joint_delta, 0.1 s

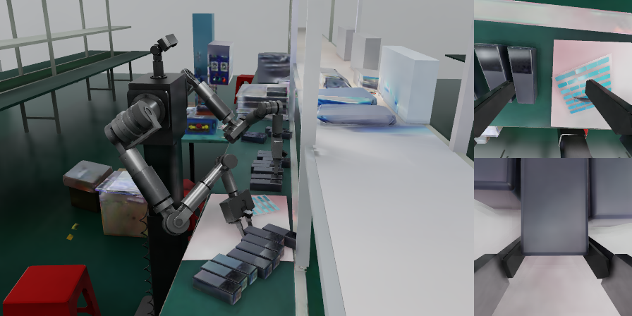R joints 126 -78 -127 -105 9 115 63, 402 -255 30, 37 -20 -91, -47 -88 0, 53. L joints -134 -95 142 -87 -35 117 -66, 503 167 151, -1 0 -100, 8 -100 0, 77. Camera 521 -1774 903, -10 93 -34, 99 11 0

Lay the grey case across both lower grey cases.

R500501500500500500500487 L500500500500500500500501
